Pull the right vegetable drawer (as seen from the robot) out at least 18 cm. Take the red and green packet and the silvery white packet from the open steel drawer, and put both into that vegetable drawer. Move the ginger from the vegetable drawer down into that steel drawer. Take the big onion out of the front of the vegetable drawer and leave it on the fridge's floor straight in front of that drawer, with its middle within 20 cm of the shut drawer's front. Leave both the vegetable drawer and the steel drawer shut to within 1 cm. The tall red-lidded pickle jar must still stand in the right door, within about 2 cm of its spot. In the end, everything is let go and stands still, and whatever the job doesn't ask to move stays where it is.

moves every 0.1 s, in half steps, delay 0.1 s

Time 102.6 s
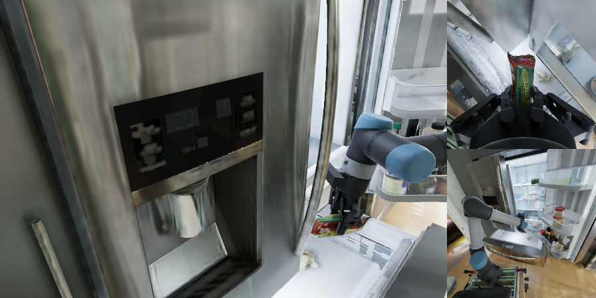C525 R566635409478597495493504600042

R481274478495530503490
R484310476495526503490
R489366481496518502490
R493418486498510501490
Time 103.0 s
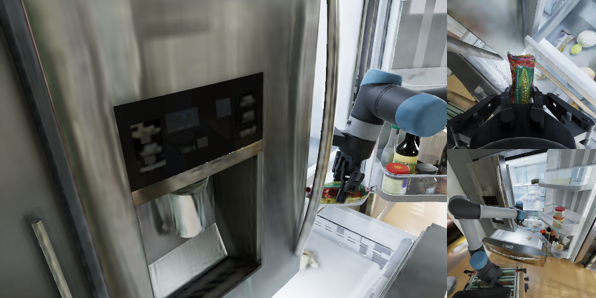C525 R564610407476597495505506600042

R495456494
R496476497
R497488499
R496492502
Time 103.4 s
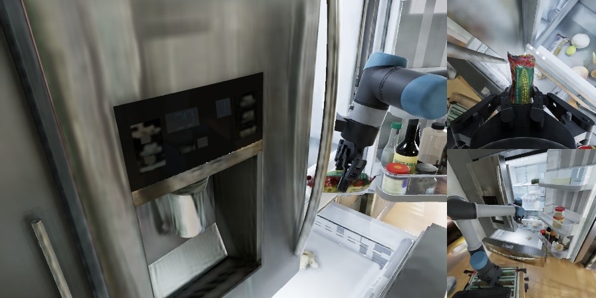C525 R564603406476597495508507599042

R496494502
R498496501
hold
hold
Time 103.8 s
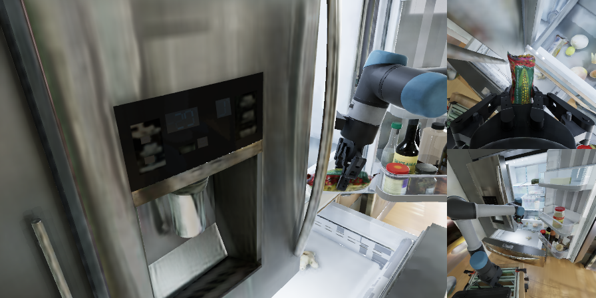C525 R564602406476597495508507599042

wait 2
R495500509500502500490
R478494533498510501490
R455484568496518502490
R425478608493530503490
R397476642489538505490
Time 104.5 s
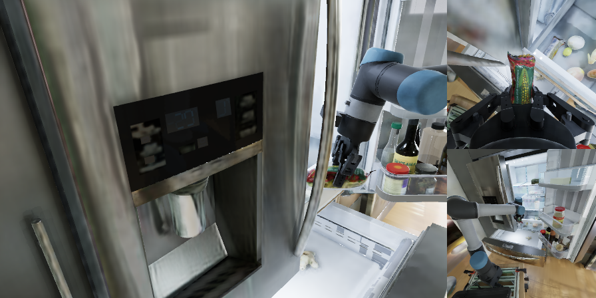C525 R561600409475597496512507599042

R370480665486546504490
R351488676485552505490
R341500674483554506490
R339512660483554506490
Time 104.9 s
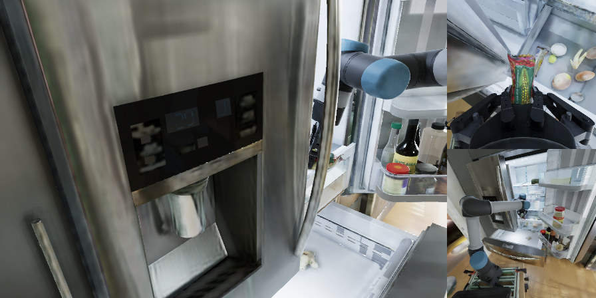C525 R547597428473596497529512595042

R349520640483550506490
R369526612485544505490
R399526581488532503490
R433522551490522502490
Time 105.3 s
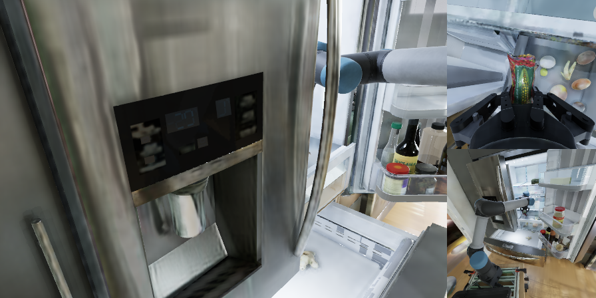C525 R529597446470595497548518586042

R460518528494512501490
R480514514496506500490
R490512507
R495510503
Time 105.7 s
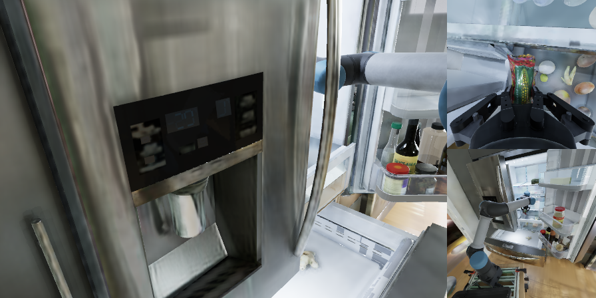C525 R523599451469595496554521582042

R498510501
R500508500
R500506500
hold
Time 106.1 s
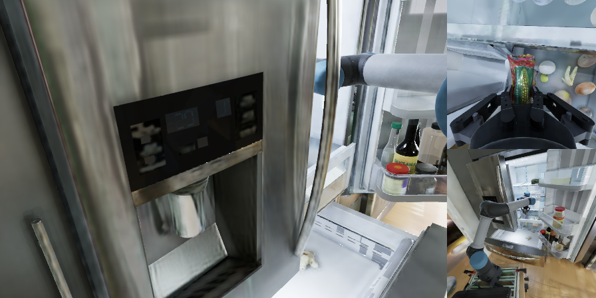C525 R523600451469595496554521581042

hold
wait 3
R499542503498504501490
R498636505494512501490
R501730502488520499490
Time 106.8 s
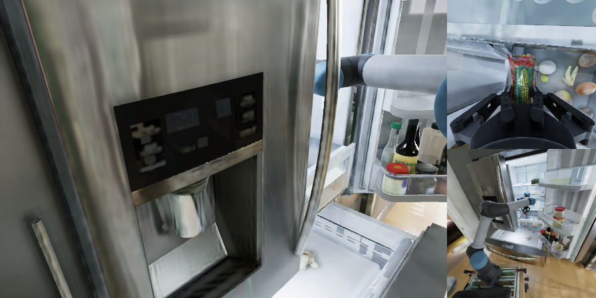C525 R522601451469595495554522581042

R502712499488518499490
R506706493488518499490
R507642492493514499490
R506592493496510500490
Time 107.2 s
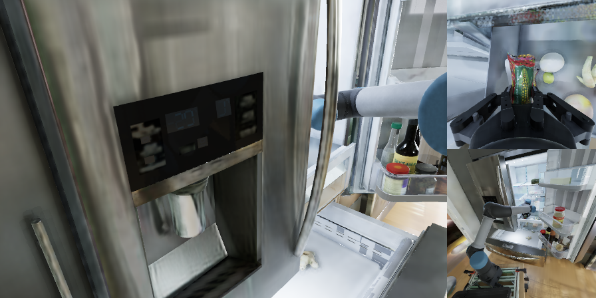C525 R522625451469595494560525576042

R506554495497506499490
R505528497
R504516498
R504510498
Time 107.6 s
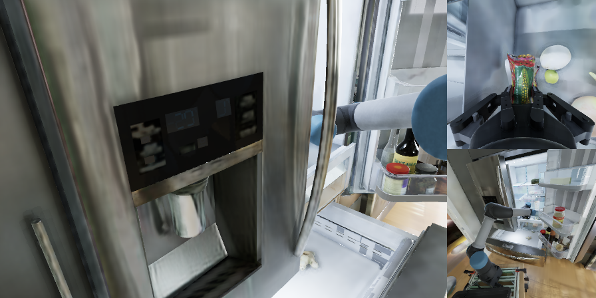C525 R522633450469595493562526574042

R504506500
R503504501
hold
hold
